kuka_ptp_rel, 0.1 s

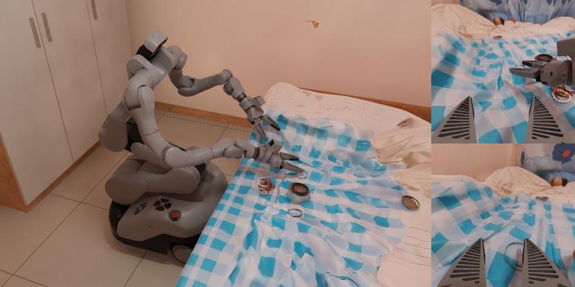R joints -28 -14 -46 -85 36 -21 -21, 689 91 73, 84 39 -39, 40 -92 -6, 80. L joints 66 32 -14 -139 -40 69 -3, 526 228 140, 75 -28 -60, -34 -94 0, 119. Base. Camera 757 -1528 1274, -25 79 -56, 95 30 0

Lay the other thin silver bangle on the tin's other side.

R: PTP_REL {A1 -0.30, A2 -0.73, A3 0.28, A4 -1.79, A5 0.34, A6 -0.91, A7 -0.21}
R: GRIP(119.6)
